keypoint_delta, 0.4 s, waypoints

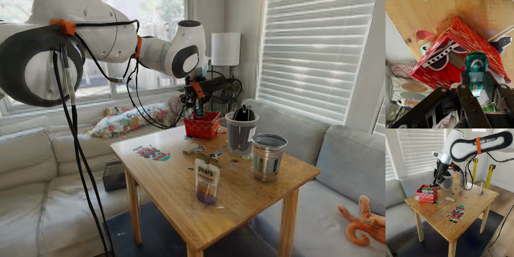R 17 270 867, 8 91 41, -94 20 -27, 26. Camera 402, -1 38 93, 100 2 0

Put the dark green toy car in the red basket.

R528496554476501501524491515
